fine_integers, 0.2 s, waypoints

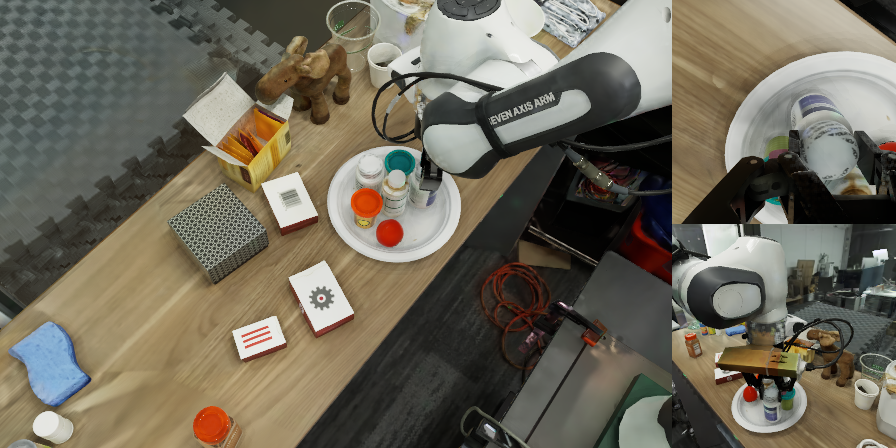R 507 -96 81, -1 0 -100, -53 85 0, 40. Camera 281 404 898, 30 -36 -88, -77 -64 0
50655,-9646,8086,8668,-30125,-26,3958

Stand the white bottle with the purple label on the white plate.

50504,-9606,8009,8716,-30131,-42,11
